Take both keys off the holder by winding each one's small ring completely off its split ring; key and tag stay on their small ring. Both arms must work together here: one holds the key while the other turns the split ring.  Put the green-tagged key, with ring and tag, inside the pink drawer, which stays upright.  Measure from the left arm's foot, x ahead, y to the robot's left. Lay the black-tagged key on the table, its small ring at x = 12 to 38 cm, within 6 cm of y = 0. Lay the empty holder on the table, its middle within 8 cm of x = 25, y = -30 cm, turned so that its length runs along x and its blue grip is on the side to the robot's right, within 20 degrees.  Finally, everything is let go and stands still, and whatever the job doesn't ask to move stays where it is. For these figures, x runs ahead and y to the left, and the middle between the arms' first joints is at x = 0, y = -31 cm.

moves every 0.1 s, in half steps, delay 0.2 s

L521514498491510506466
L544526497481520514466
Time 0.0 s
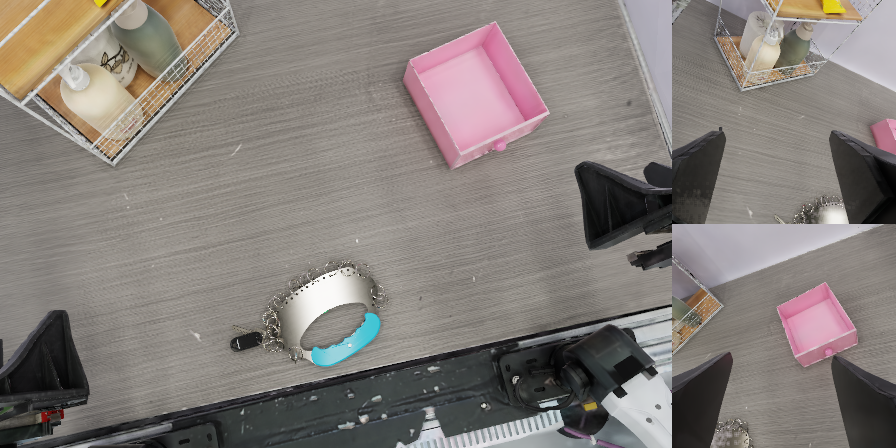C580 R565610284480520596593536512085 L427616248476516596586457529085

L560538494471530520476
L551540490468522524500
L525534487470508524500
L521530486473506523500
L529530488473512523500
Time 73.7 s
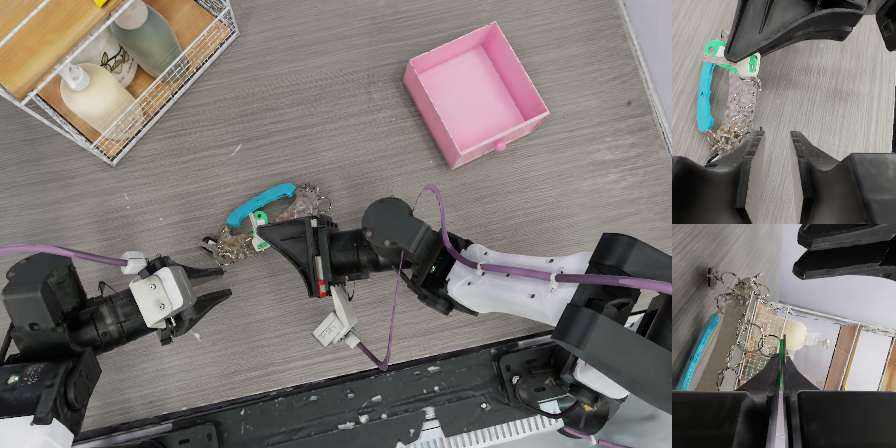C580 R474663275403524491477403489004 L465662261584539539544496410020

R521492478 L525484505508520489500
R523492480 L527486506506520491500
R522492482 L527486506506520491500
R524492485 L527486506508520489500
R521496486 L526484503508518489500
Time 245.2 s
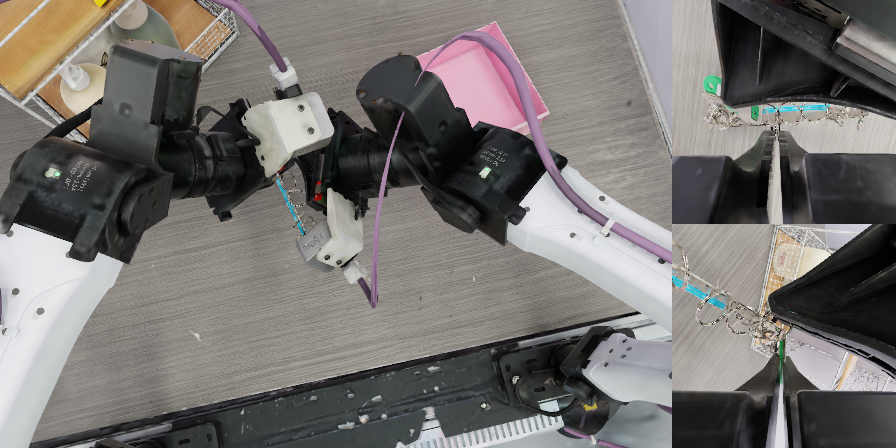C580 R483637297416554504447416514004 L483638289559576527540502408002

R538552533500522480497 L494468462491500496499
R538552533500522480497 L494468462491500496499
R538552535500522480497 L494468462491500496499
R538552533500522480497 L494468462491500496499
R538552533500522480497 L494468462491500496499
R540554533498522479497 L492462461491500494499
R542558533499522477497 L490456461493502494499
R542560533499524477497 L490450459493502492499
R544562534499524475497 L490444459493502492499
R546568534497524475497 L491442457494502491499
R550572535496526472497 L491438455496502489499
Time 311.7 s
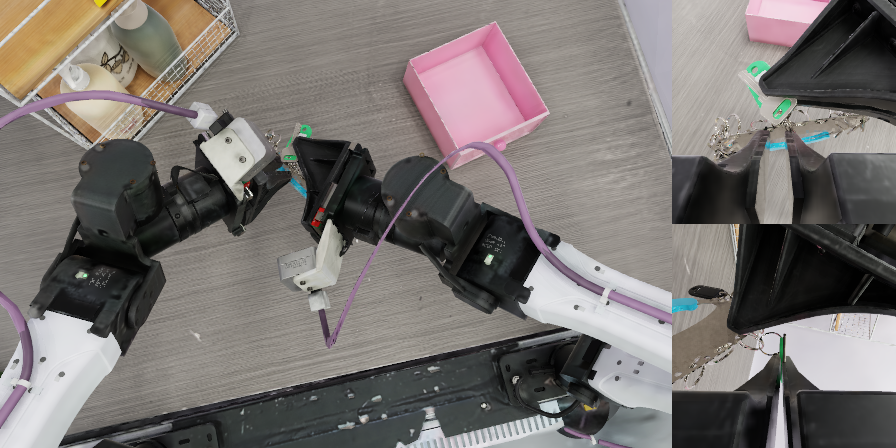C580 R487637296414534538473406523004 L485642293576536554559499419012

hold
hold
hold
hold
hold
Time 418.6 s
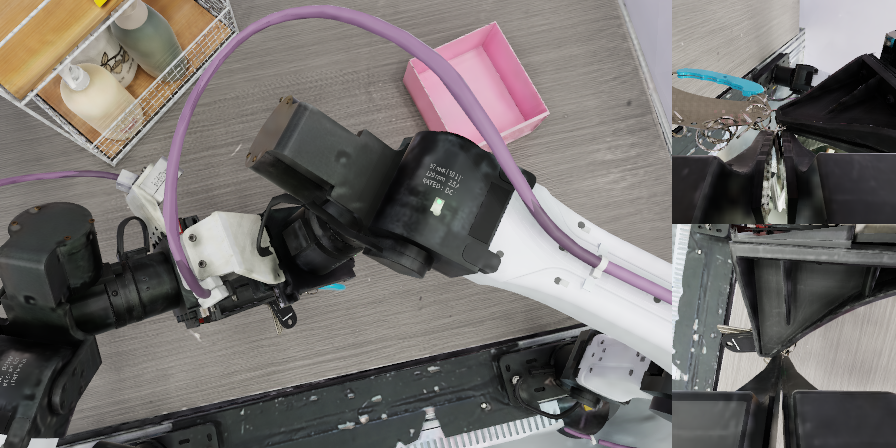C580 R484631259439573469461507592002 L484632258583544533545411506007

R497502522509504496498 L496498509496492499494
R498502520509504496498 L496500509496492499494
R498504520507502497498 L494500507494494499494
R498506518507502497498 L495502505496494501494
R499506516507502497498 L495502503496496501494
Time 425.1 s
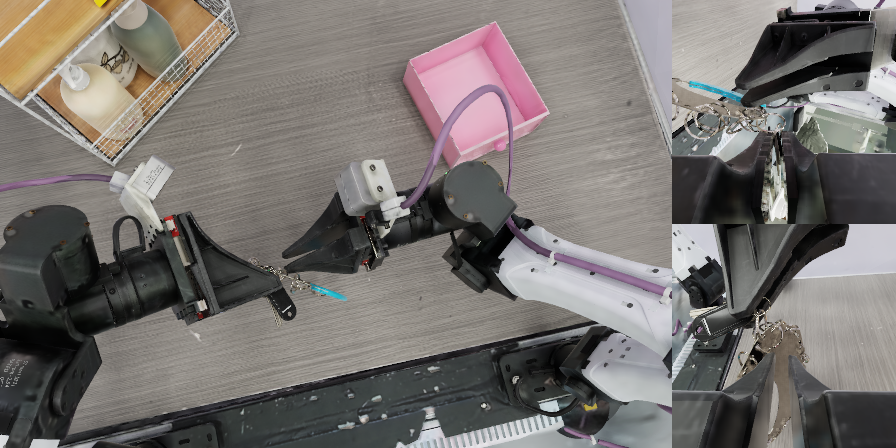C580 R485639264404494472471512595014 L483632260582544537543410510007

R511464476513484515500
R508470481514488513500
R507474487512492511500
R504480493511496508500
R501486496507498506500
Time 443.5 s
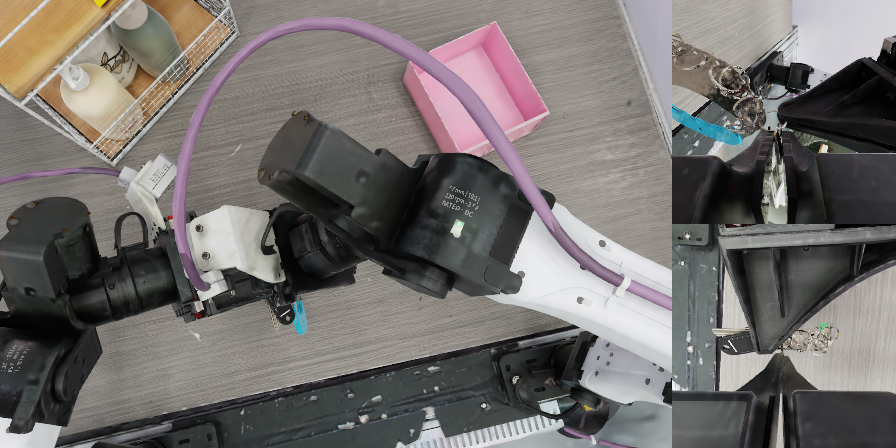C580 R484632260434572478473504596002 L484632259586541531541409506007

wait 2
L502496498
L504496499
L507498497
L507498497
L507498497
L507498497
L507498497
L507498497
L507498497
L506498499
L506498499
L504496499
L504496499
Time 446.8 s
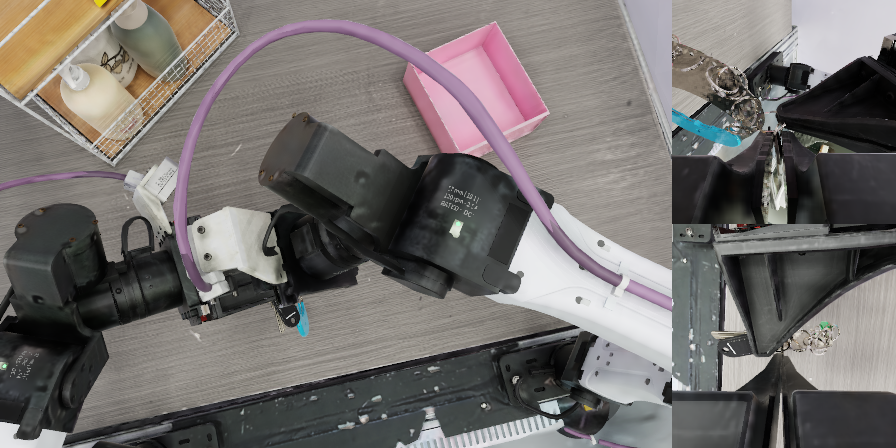C580 R485632260435573478473505596003 L485633259586540532541409505007

R496490499495500522500 L495514505495496505494
R493480494491498535500 L493524513492492509494
R487454493491498551500 L493526515492492509494
R476422489492496568500 L493526515492492509494
R469412481490494576500 L493524515492492509494
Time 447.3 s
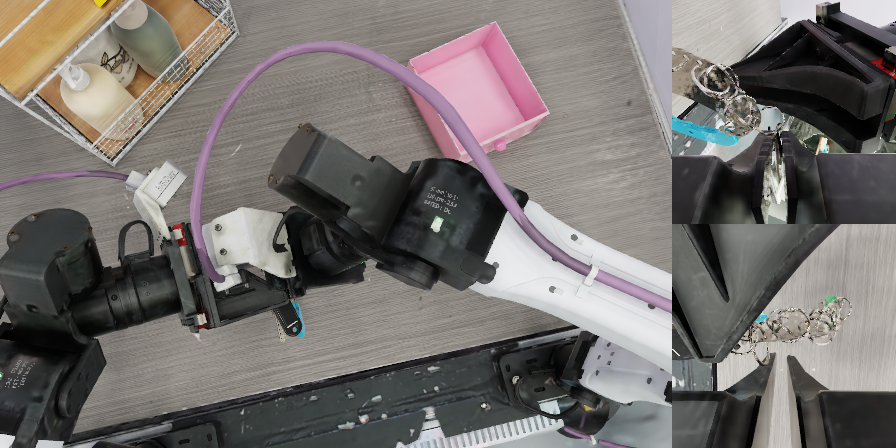C580 R489643262439577480476507597012 L486630256589536529537407501007

R465412480487492579500 L492516511496492507494
R465416480487492581500 L494508507499494504494
R465416482487490583500 L495502503
R467410481488490585500
R467400481490488588500
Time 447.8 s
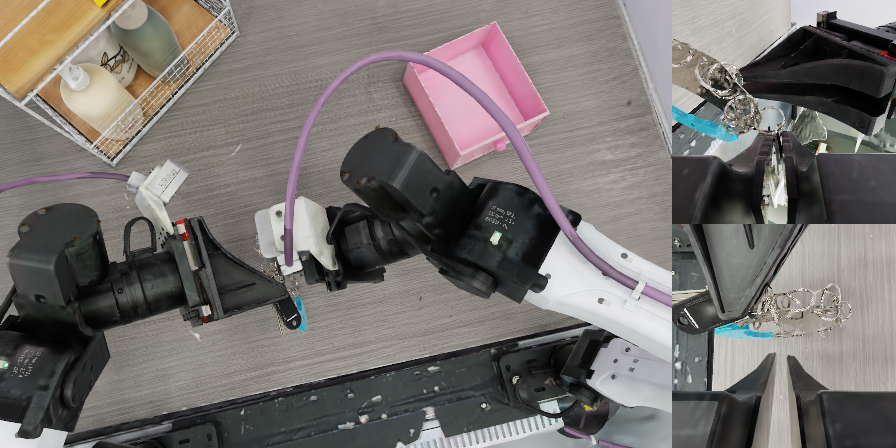C580 R490645262421557479479507598012 L485633258586540531541409506007

R469396481492488586500
R473392482494486585500
R477392481497486583500
R482392480500486580500
R484398480501486574500
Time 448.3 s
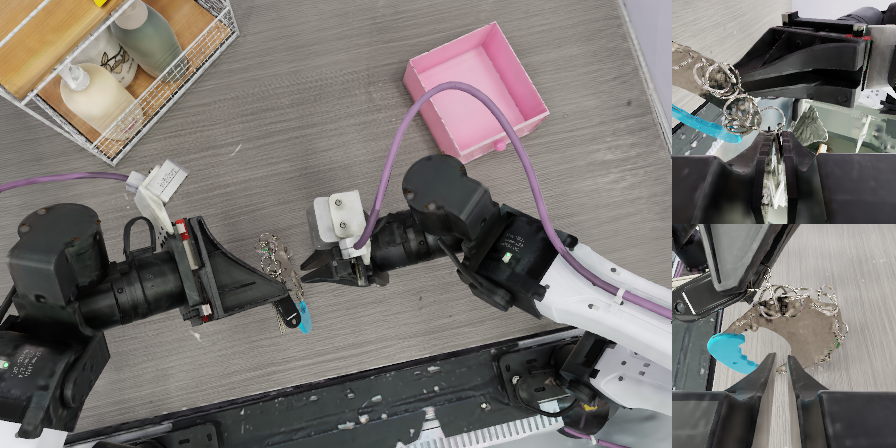C580 R489647262406526479481510598012 L485633258586541531541409506007

R488406481502486566500
R494410482503486562500
R498412481508486551500
R502418480510486539500
R504422480510488529500
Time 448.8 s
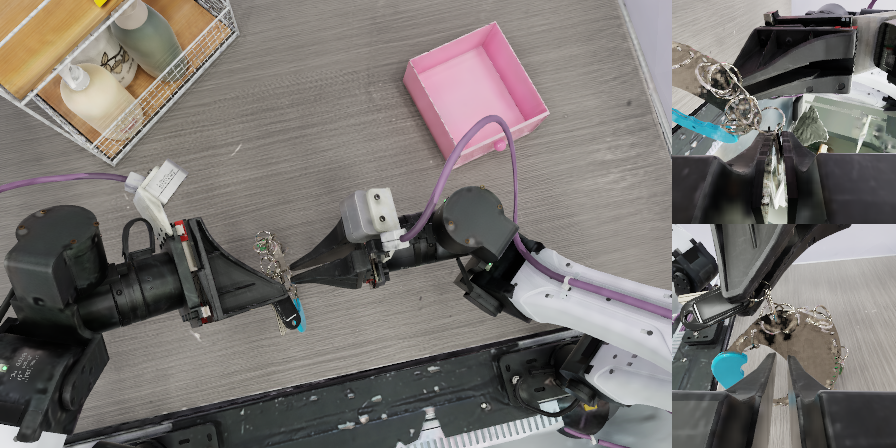C580 R486644262402498480479510597012 L485633258586540531541409506007

R504434480510488522500
R504446480509488516500
R504452482507488514500
R503458484508490512500
R502462490506494509500
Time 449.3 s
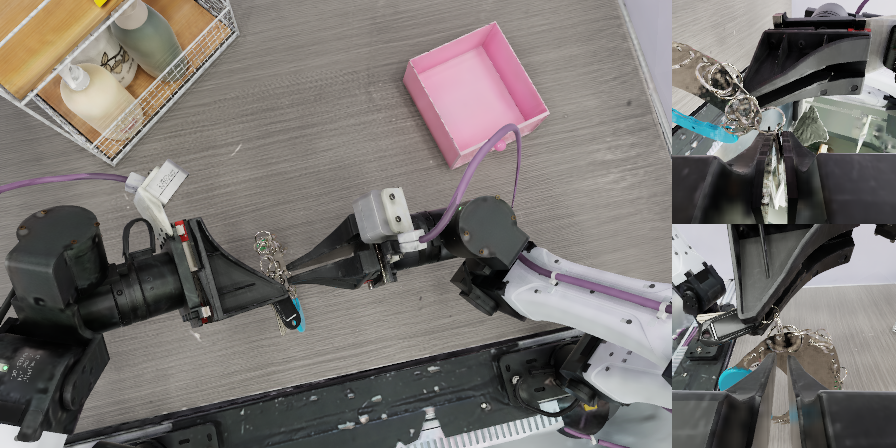C580 R486639261403488477477507597012 L485633258586540531541409506007

R501468494506496509500
R498478500505498505500
R495488503
R495496505
R497502505
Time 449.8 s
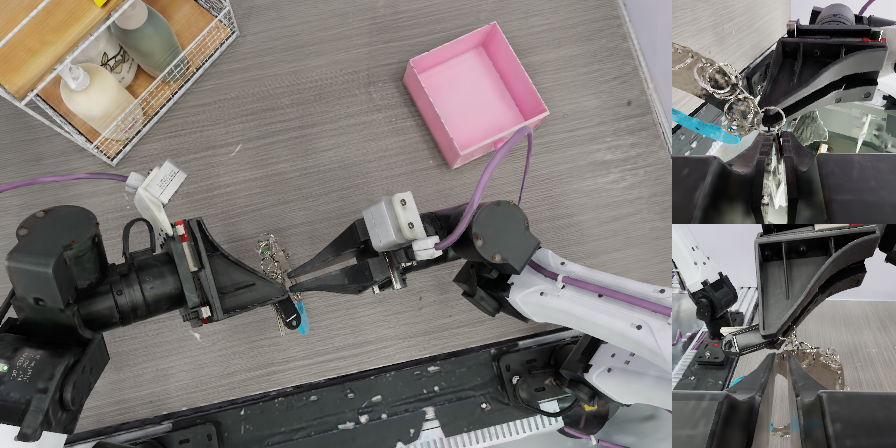C580 R487634258405484473472503596012 L485633258586540531540409505007

R499506504
R499506504
R499506504
R499506504
R499504504
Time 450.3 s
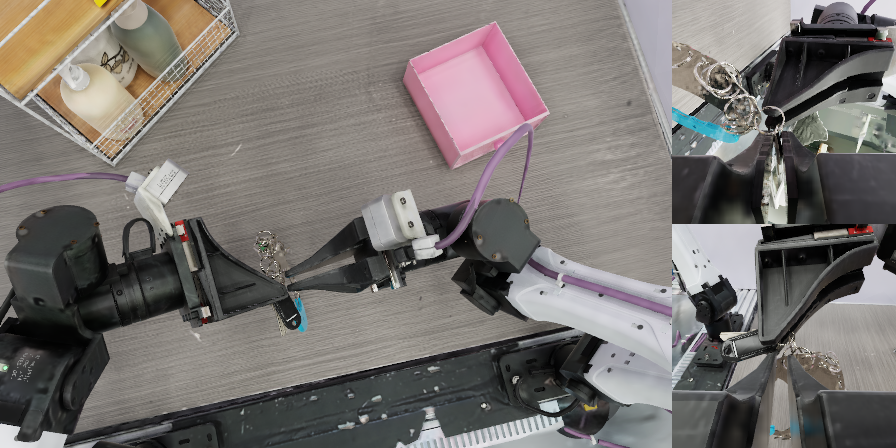C580 R486633259405484472472502596012 L485633258586540531540409505007

hold
hold
hold
hold
hold
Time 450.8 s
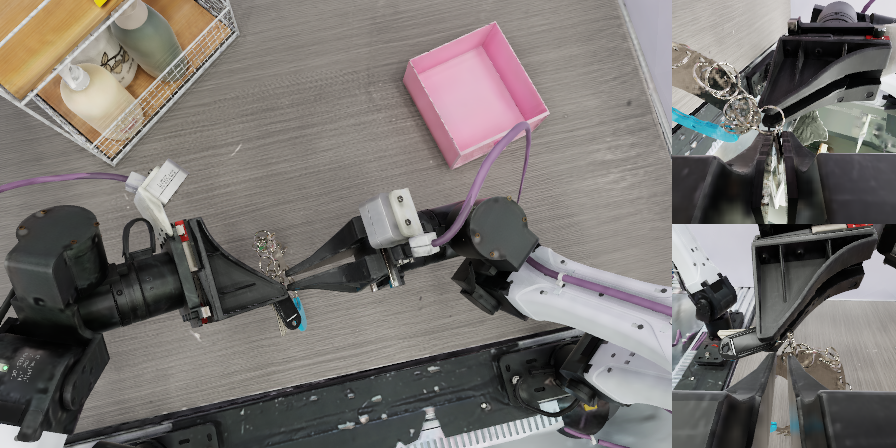C580 R486634259405485473472503596012 L485633258586540531540409505007

hold
hold
hold
hold
hold
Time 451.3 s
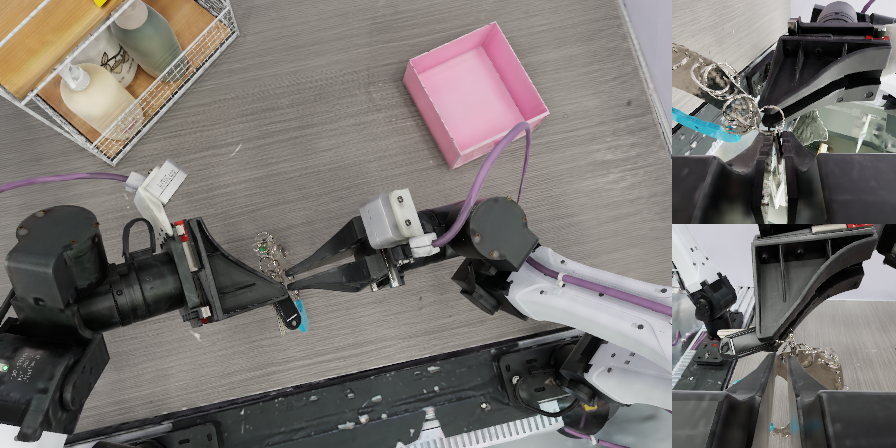C580 R486634259405485473472503596012 L485633258586540531540409505007

hold
hold
hold
hold
hold
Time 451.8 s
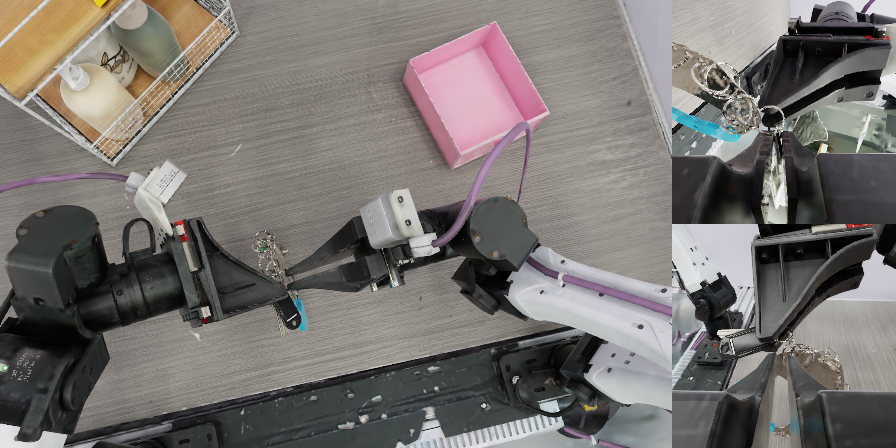C580 R486634259405485473472503596012 L485633258586540531540409505007

hold
hold
hold
hold
hold
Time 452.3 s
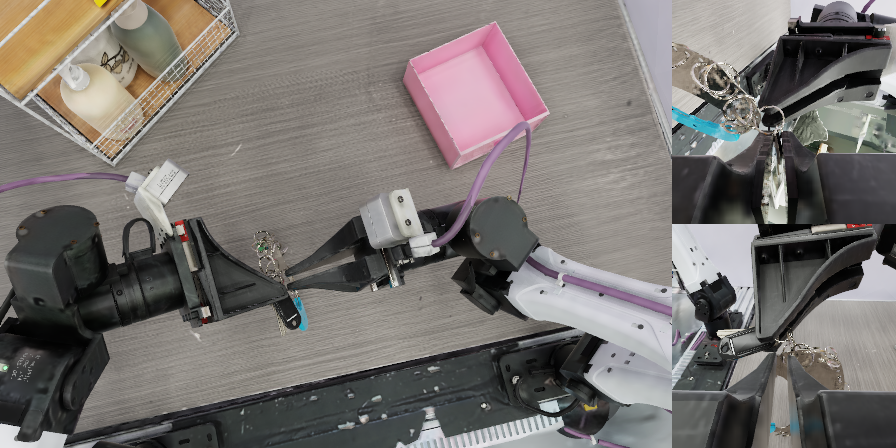C580 R486634259405485473472503596012 L485633258586540531540409505007

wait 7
R506500501500500502506
R512502502500500502506
R512502502500500502505
R510504500
R508508493
R506510493496492497500
R503510495496486497500
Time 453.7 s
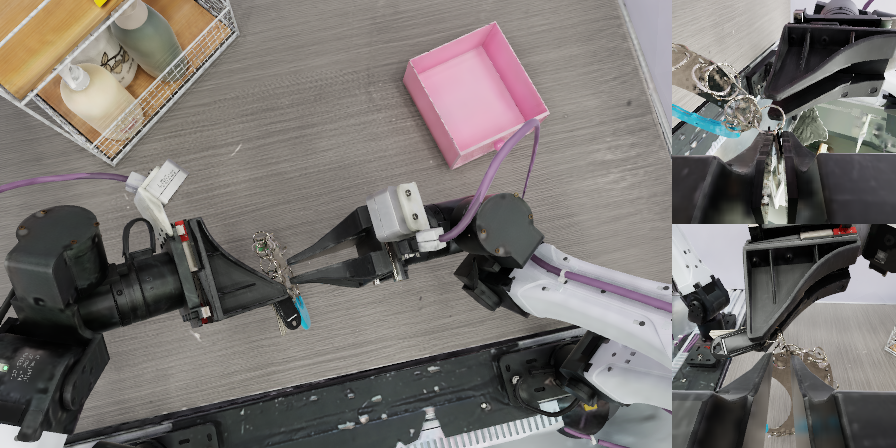C580 R487633261405483475475501597018 L485633258586540531540409505007

R500510498496480497500
R496512499497476495500
R497514493495478495500
R501514484495482495500
R504514480495486495500
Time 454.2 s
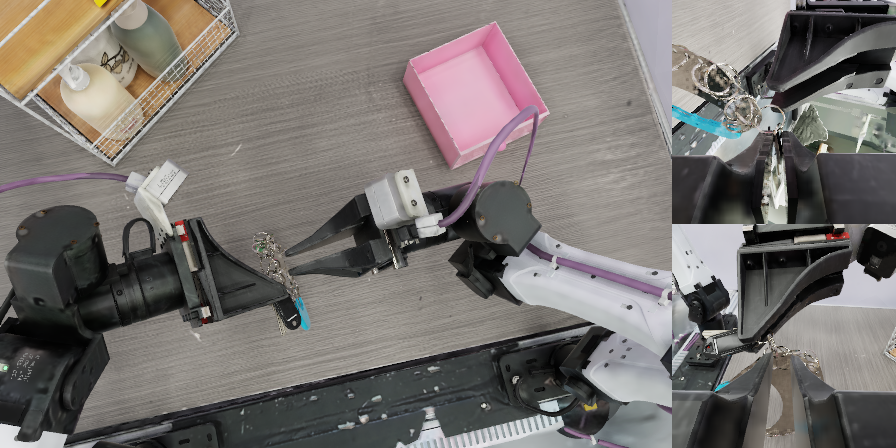C580 R487632264406483471471500596018 L485633258586540531540409505007

R503514484495490495500
R502516488495492495500
R502516488495492495500
R502516490495494495500
R501514494497496495500
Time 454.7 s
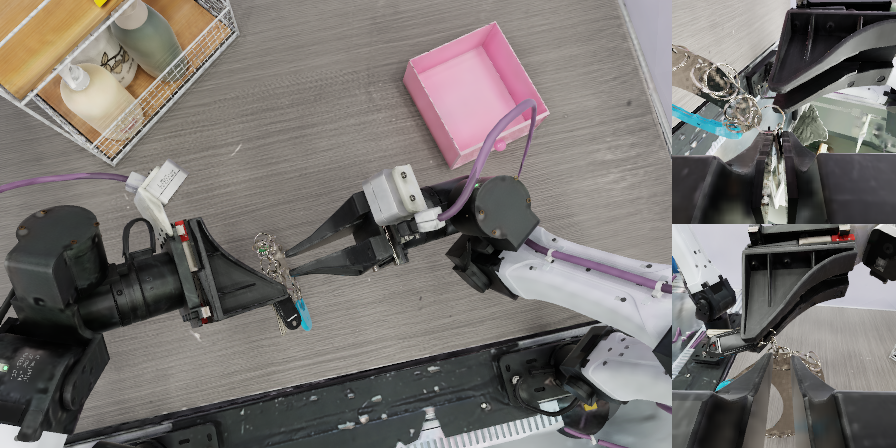C580 R487632263407483468467500594018 L485633258586540531540409505007

R501510496
R500506498
R500506500
R500506500
R500506500
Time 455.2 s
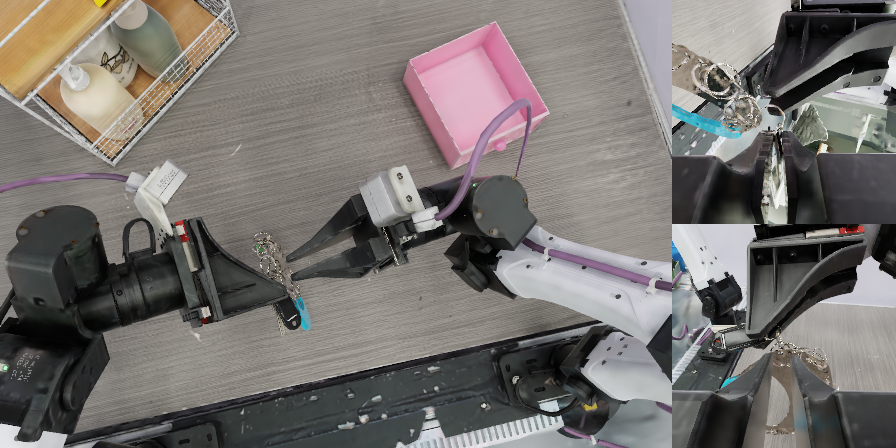C580 R487633262408484466465502594018 L485633258586540531540409505007

R500506500
R500504500
R500506500
R500504500
R500504500
R500504500
R500504500
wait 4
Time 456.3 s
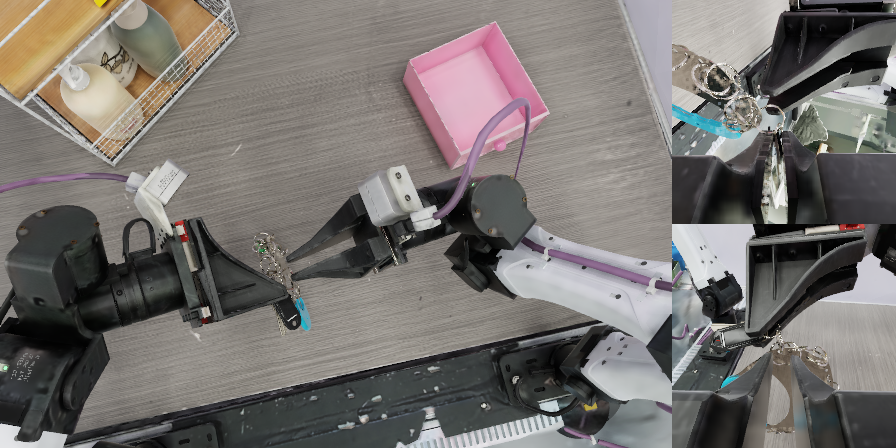C580 R487634262407484466465503594018 L485633258586540531540409505007

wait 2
R498498500500498502493
R496498497500498502493
R495500497500496502495
R493496494
R491494494501494504500
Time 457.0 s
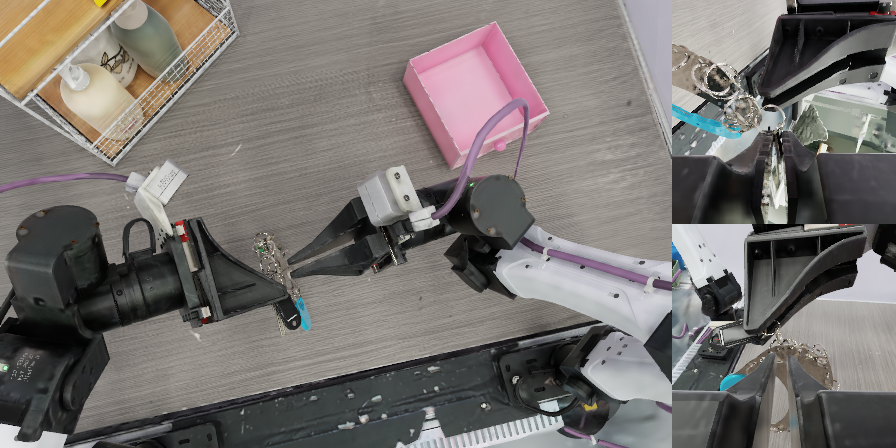C580 R487634262407485466465503594012 L485633258586540531540409505007

R491488492501492504500
R491486492503492505500
R494482491503492505500
R494478491505492507500
R494478491505492507500
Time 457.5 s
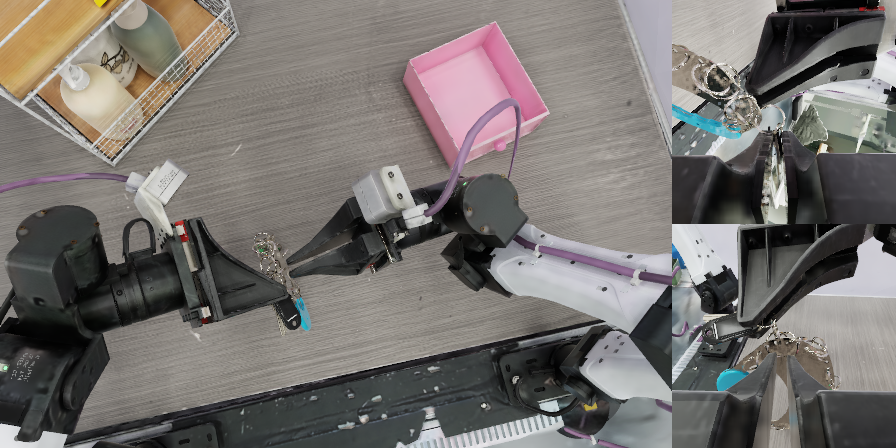C580 R486637263407486466465505594012 L485633258586540531540409505007

R494478491505492507500
R495480493505494505500
R497484495503496505500
R500492498
R500496498
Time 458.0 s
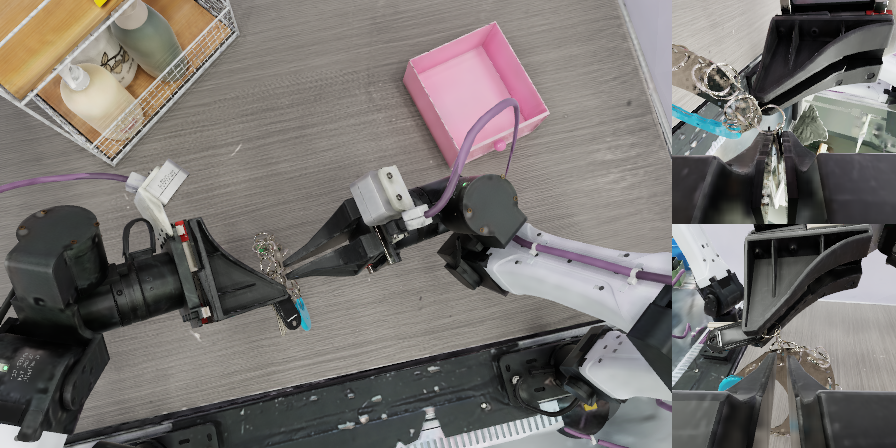C580 R486635262408484464463503593012 L485633258586540531540409505007

hold
hold
hold
R498502502500500500495
R496502501500500500495
R496500501500500500494
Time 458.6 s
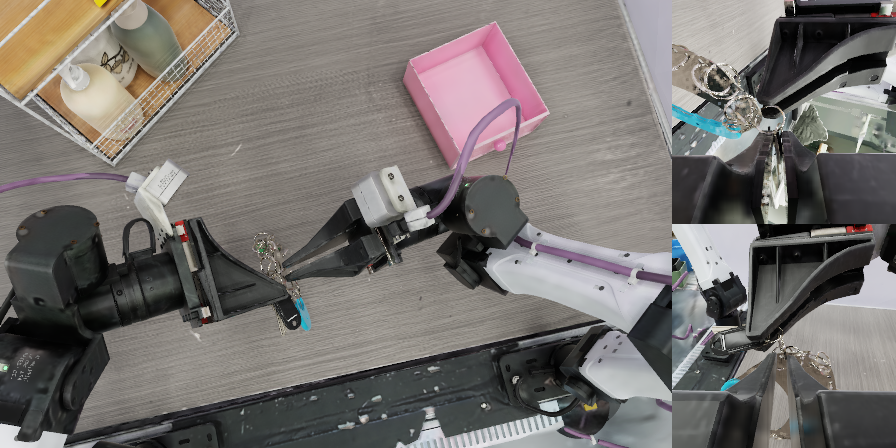C580 R486634261409483463462502592011 L485633258586540531540409505007

R498500500500500500495
hold
hold
hold
hold
R498500500500502500504
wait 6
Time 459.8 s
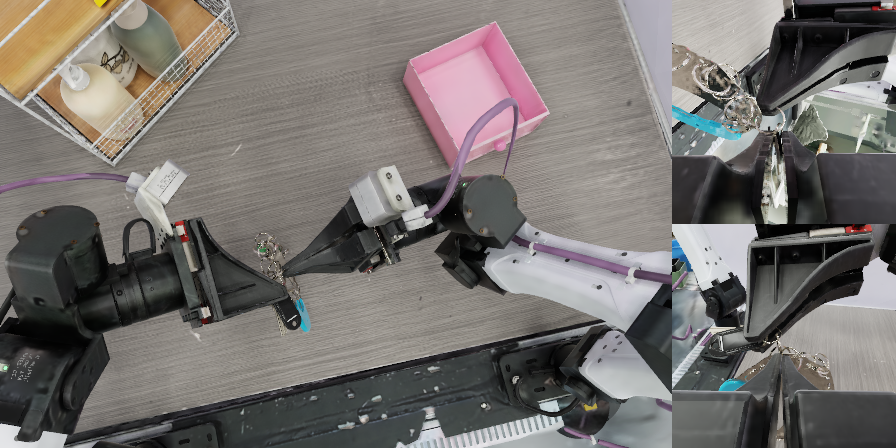C580 R485634261409483463462502592003 L485633258586540531540409506007

hold
hold
hold
R502500500502500490490
R502500500506500483497
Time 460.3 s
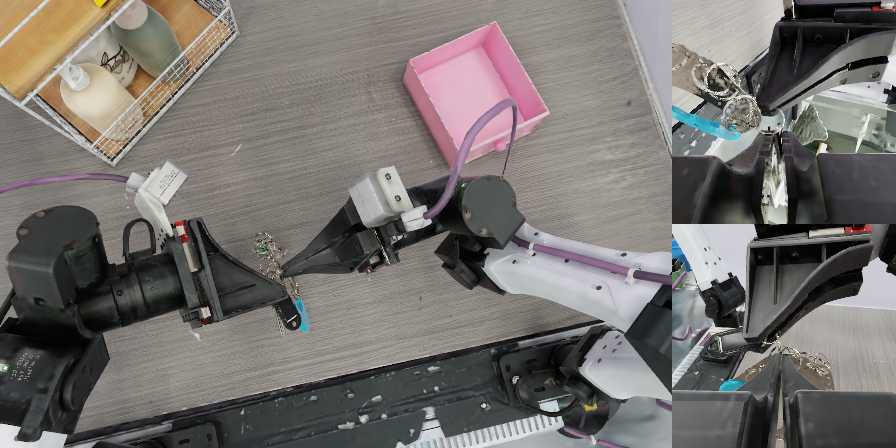C580 R485634261409483463462502592003 L485633258586540531540409506007

R502500500508500473498
R502500500511500468498 L502500502
R502502500514498462498
R502504500517498459498
R502506498518498453498
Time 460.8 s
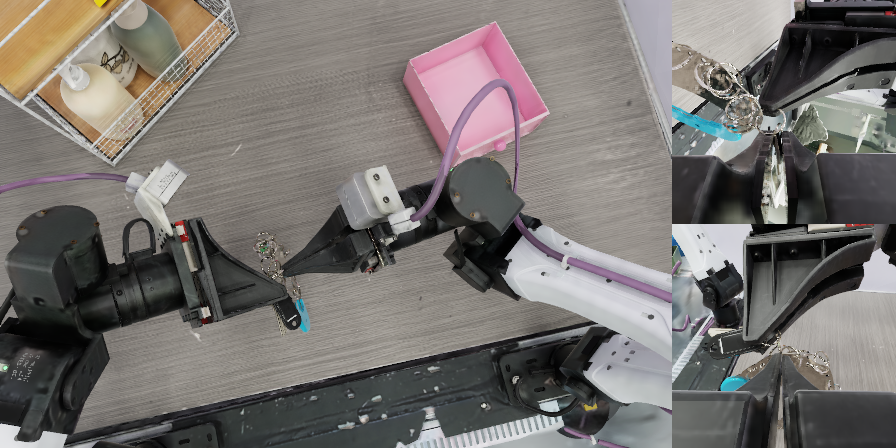C580 R485633261407493464464504593003 L485633258586540531540409506007

R505510497519498451498 L500502502500500498494
R507510495521500447498
R509512496521500447498 L504504499
R509514496522498445498 L504502499
R509516494520496445498 L505504497
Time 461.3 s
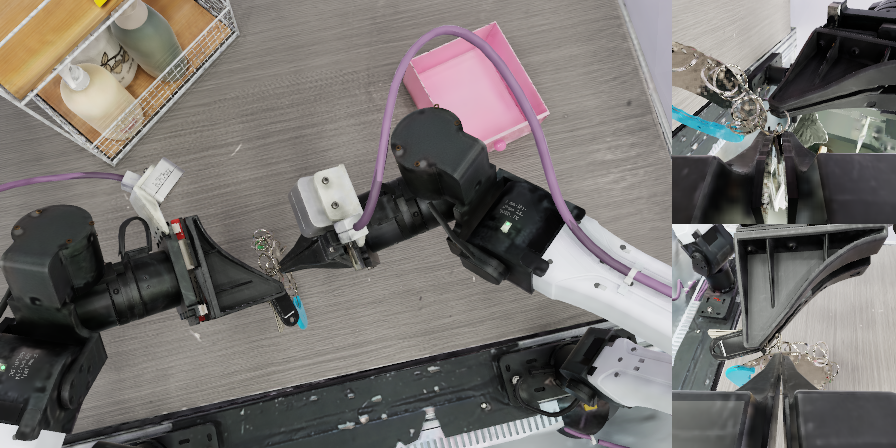C580 R484632262409525466466504594003 L484633259586540532540409505007

R508520493516496442498 L503506496
R509520494516496444498 L504504499498502498494
R509520496514498446498
R509518496514498446498
R509518496511498449498
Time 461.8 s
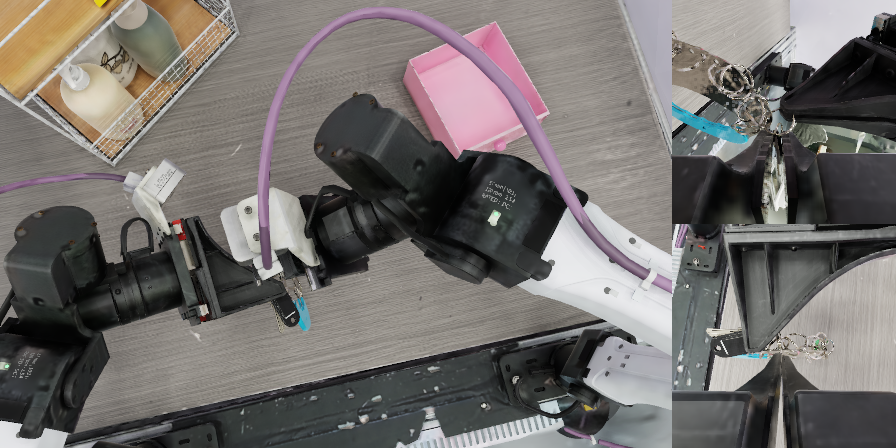C580 R484631262423558473467501595003 L485634259586539532540408505007

R509516496511498449498 L502496500
R507516495508500455498 L500498500503500496494
R507514495507500457498
R507514495506502462498
R507512497505502466498
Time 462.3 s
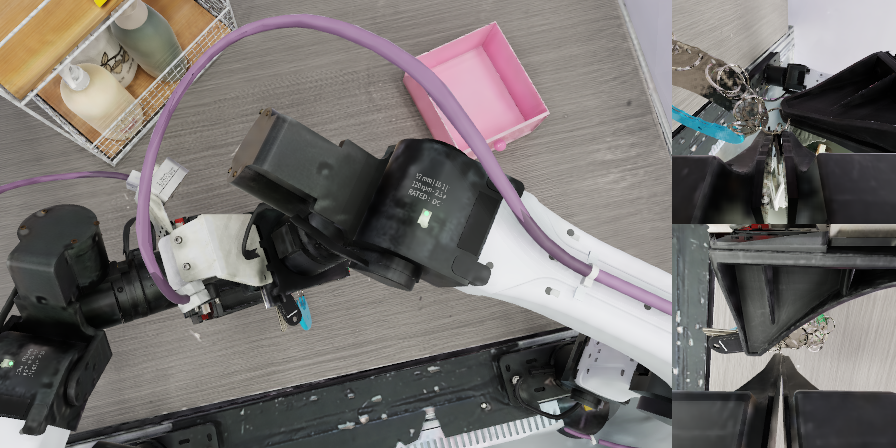C580 R485632262443580480467500594003 L485634259587538532539408505007

R507512497501502478498
R507510497497502487498
R507508497493502492498
R502506498493502496498
R500506500495502497498
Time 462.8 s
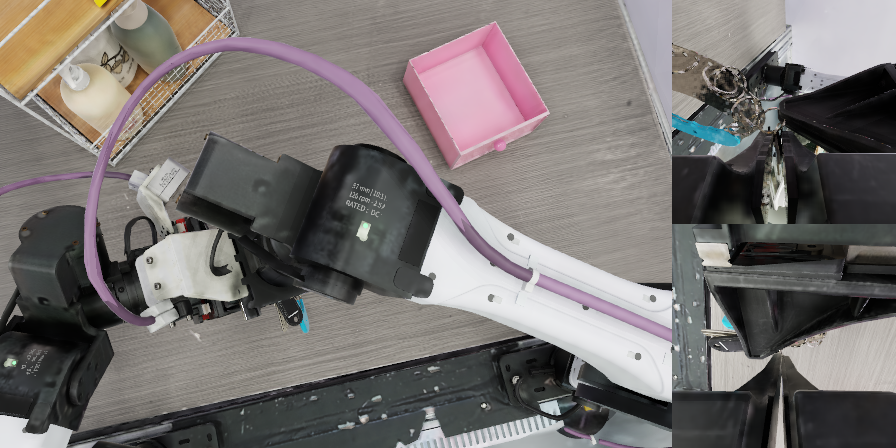C580 R485633261458590485467500594003 L485634259588537531537407504007

R498508500494502499498
R498508502494502499498
R498508502494502499498
R498508502
R498506502
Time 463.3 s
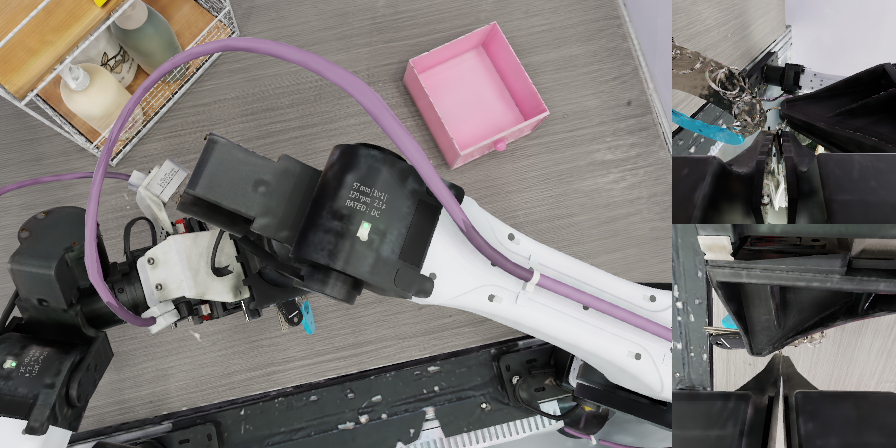C580 R486633261459590485466501594003 L485634259587537532538407504007

hold
L502496500
L502496500
L502496502
L500496502
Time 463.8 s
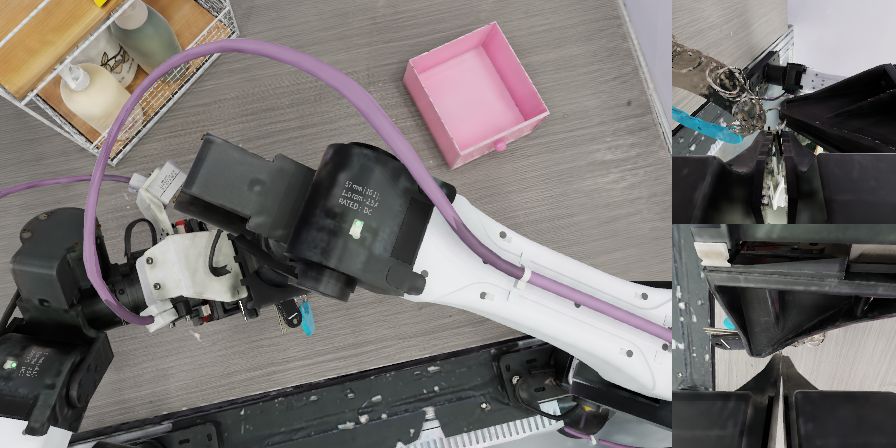C580 R485633261460590483466502594003 L485634258587538531538408506007

L500496502
L502496502
L502496502
L502496502
L500496502
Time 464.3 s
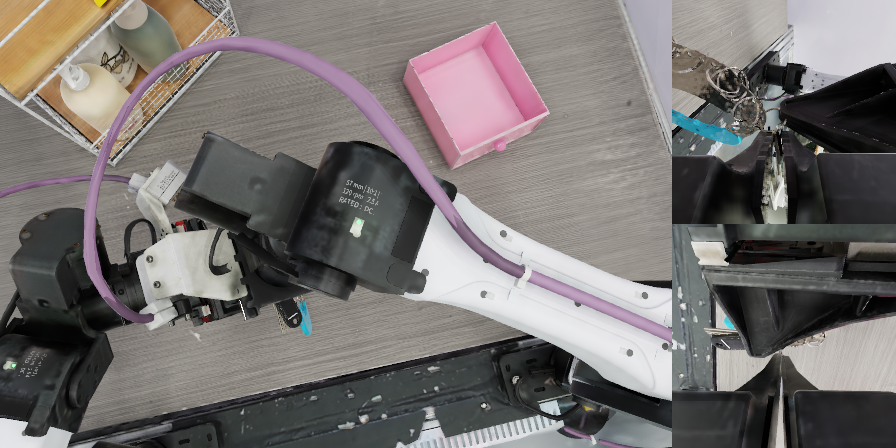C580 R485633261460590483467503594003 L485634258587538531538408505007

L500496502
L500496502
L502496502
L502496502
hold
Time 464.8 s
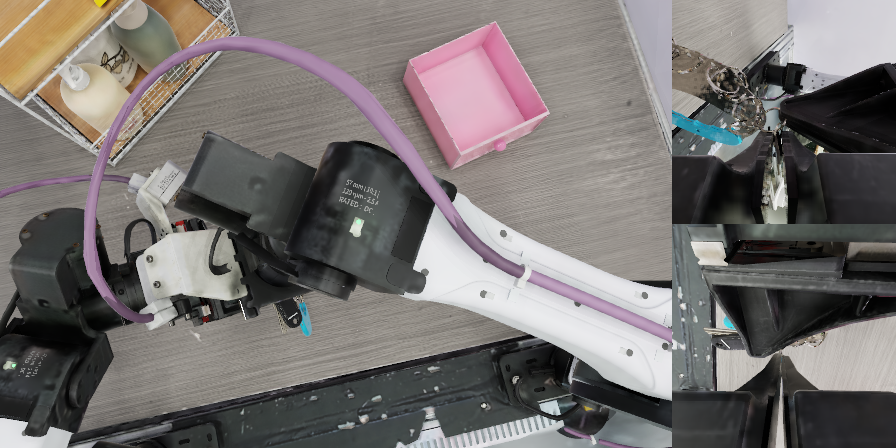C580 R485633261460590483467503594003 L485634258587538532538408505007

L500496502
L500496502
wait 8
R500498500
R500494500
R500494500
R502496498
hold
hold
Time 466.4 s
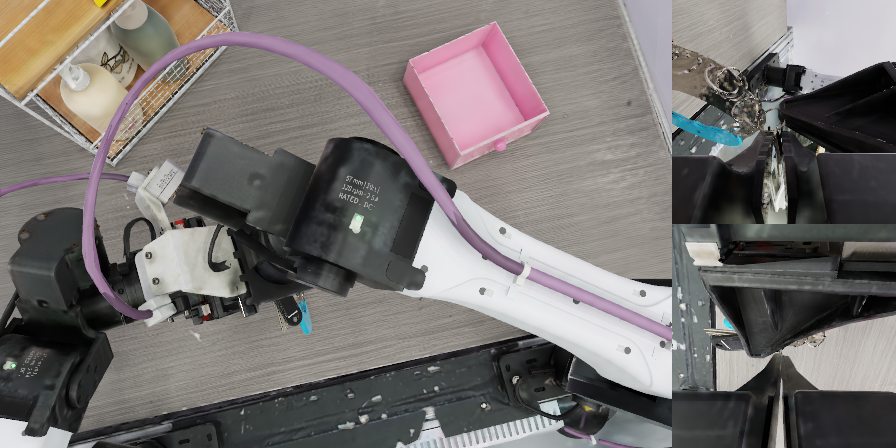C580 R485633261460590483467503594003 L485634259587537532538408504007

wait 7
R502498500500500500514
R502498500500500500514
R502498500498500508512
R502498500495500513500 L500504502
R504496501493498523500 L499510504
R496478501492498537500 L499510504
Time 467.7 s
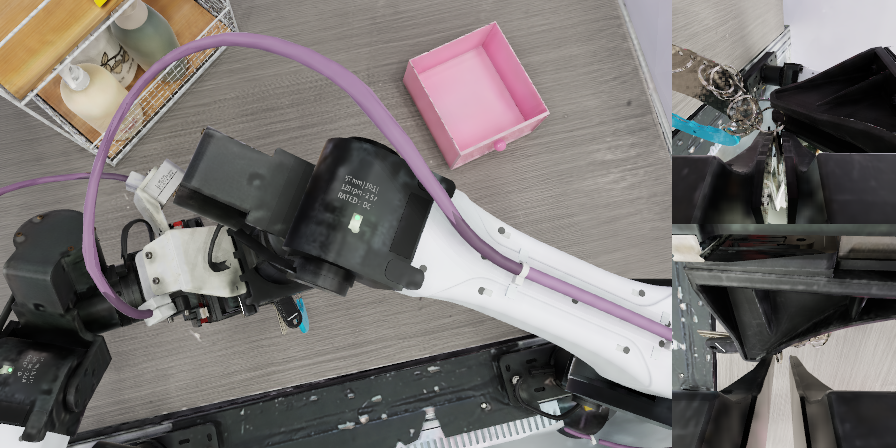C580 R486634261461590482467504594015 L485632258588536532537407503007

R491464504492498549500 L499510504
R485458503492496556500 L499510504
R479462502492494560500 L499510504
R475466501491492561500 L500508502
R475468501491492563500 L500506502
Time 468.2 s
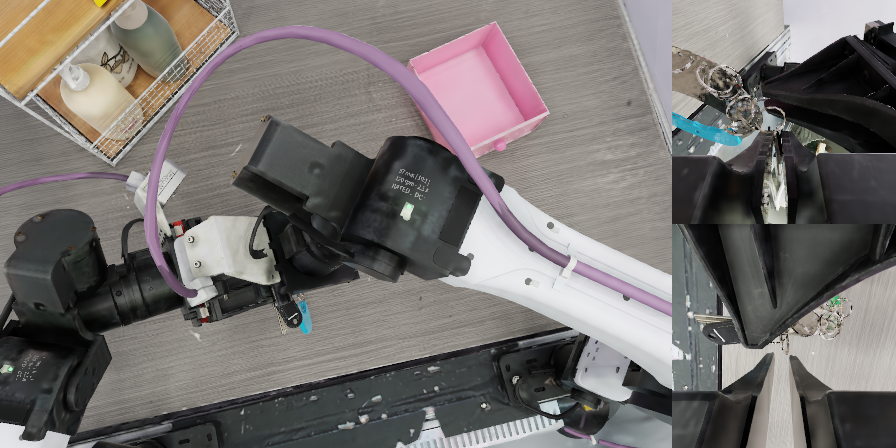C580 R489637261449583476469508595015 L485633258588536532537407503007

R475464503490492567500 L500504500
R473460501489492569500 L498504502
R473456501489492571500 L498504502
R473454501489492571500 L498504502
R475454501489490571500 L500504500
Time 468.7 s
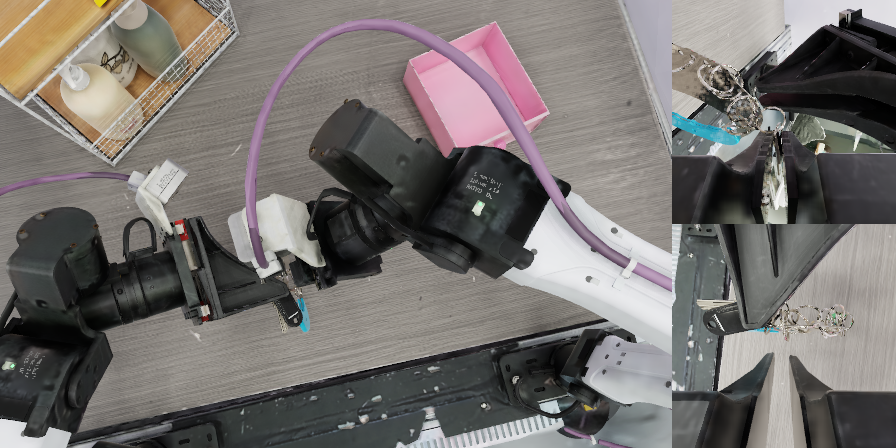C580 R490639261429563470468509594015 L485633259588536531537407504007

R477452501489490571500
R480450500491490572500
R482448498491492570500
R484444499494492568500
R486440499496492567500
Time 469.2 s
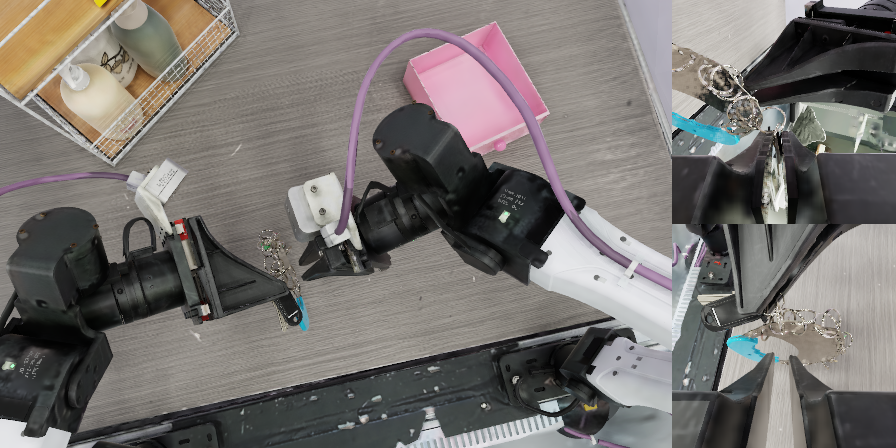C580 R489641262413535465466511593015 L485633259587537532538407504007

R490438500499492565500
R492444500500494559500
R496456501499494555500
R498460500498496549500
R502458500501498545500
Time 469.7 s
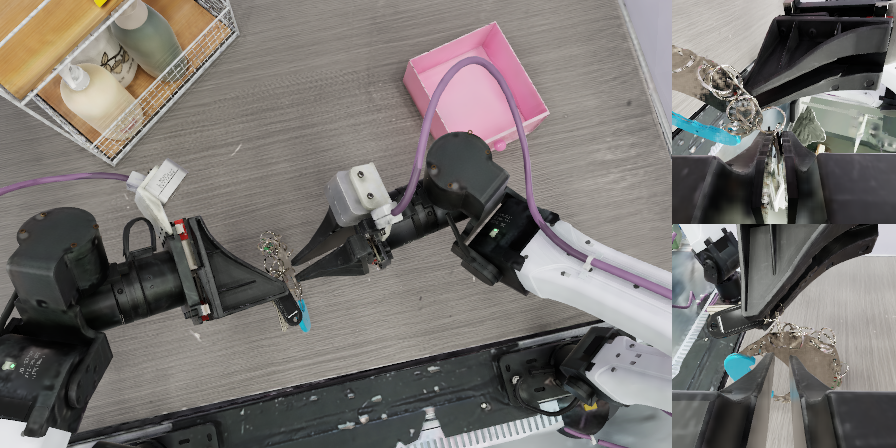C580 R487639262408505462463510592015 L485633259587537532538408504007

R505456497504500538500
R507456497508500528500
R507462497508502520500
R506474501507502514500
R504484503504504509500
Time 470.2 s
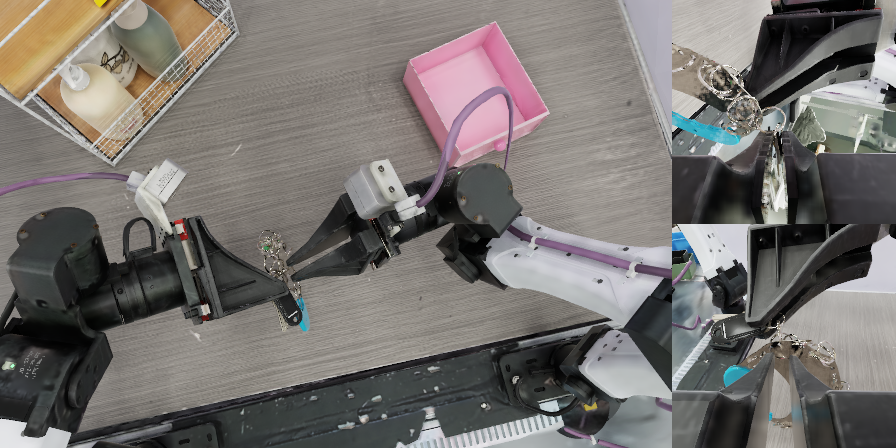C580 R487637262409487460459507591015 L485633259587537532538408504007

R504490503503504507500
R504494503503504505500
R501498504
R501498506
R499498504
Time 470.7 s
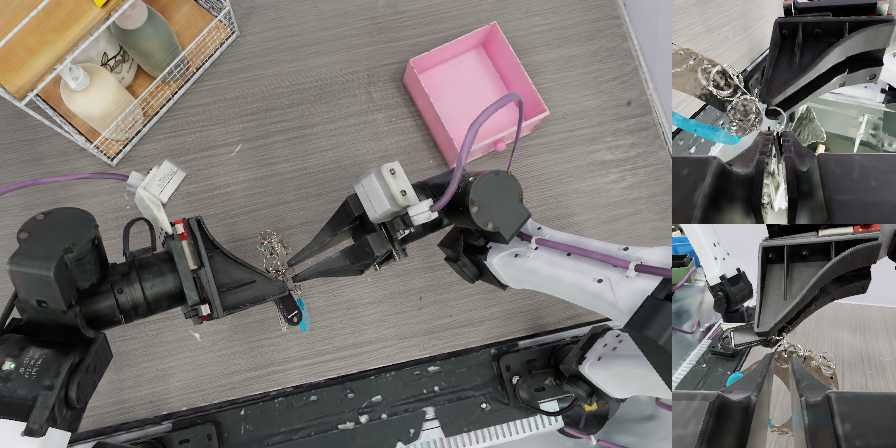C580 R487634261410484459458503591015 L485633259587537532538408504007

R499500504
hold
hold
hold
hold
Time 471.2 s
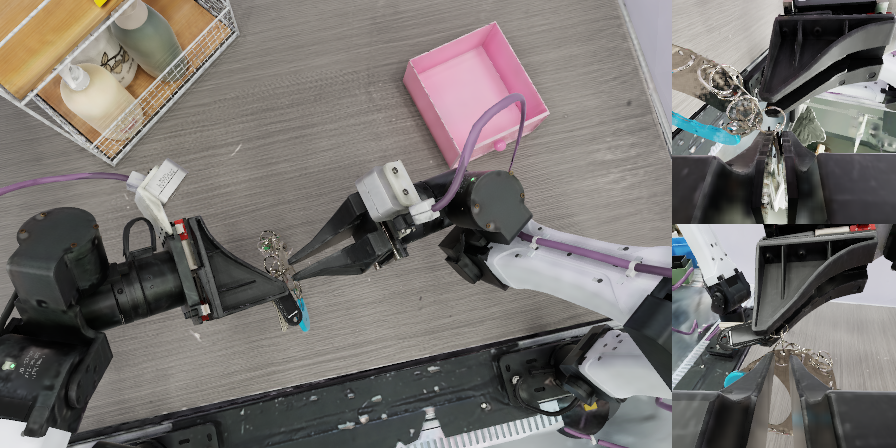C580 R487634262410484460459503591015 L485633259587537532538408504007

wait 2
R496498499
R494498499500498500500
R490498498
R489496502500498500500
R489496502
R489496502
R489496502
R489496502
R489496502
R492498500
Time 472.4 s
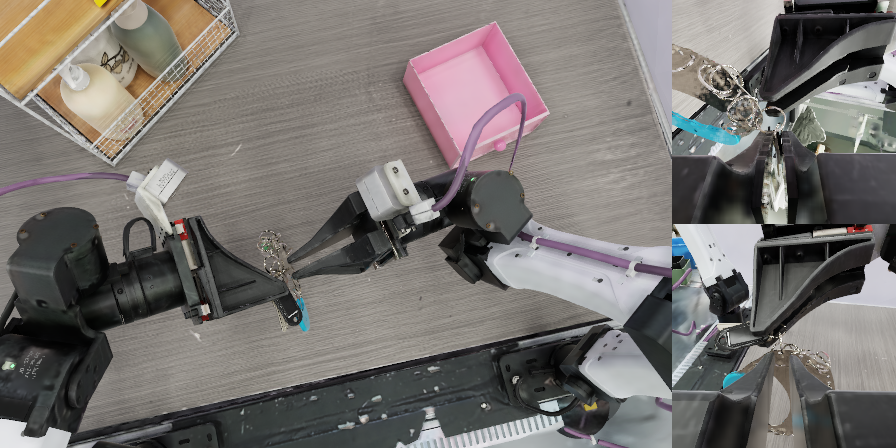C580 R487634262409484461460502592015 L485633259587537532538408504007

R495502497
R496502497
R498502498
hold
hold
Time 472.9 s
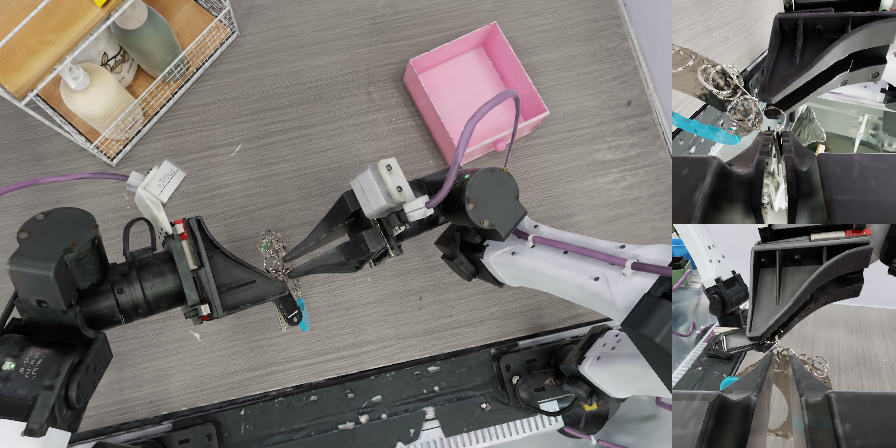C580 R486634262410484460459503591015 L485633259587537532538408504007

hold
R501498496502500502494
R502498490502500502494
R502498492502500502491
R502498492502500500493
R503500496500500500495
R505500497
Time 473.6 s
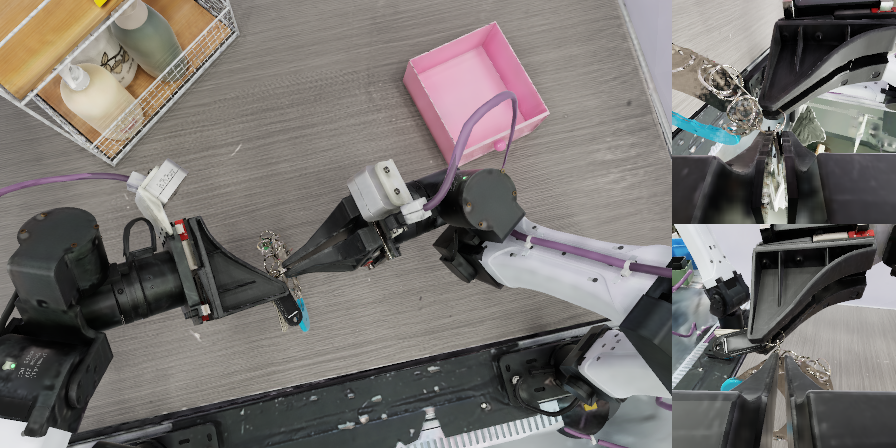C580 R486634262410484460459502591006 L485634259587537532538408504007

R505498497
R505498497
R505498497500500500504
R505500497
R505500497
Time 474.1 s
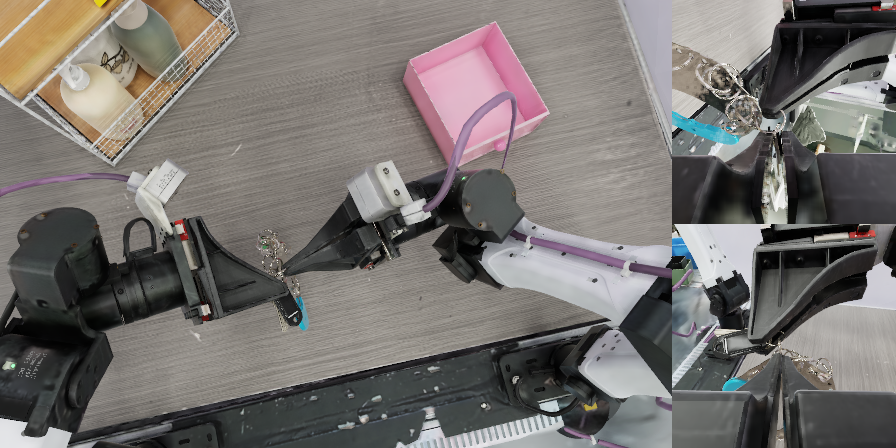C580 R485634262410484460459502591003 L485634259587537532538408505007

R505500497
R505498497
R505500497
hold
hold
hold
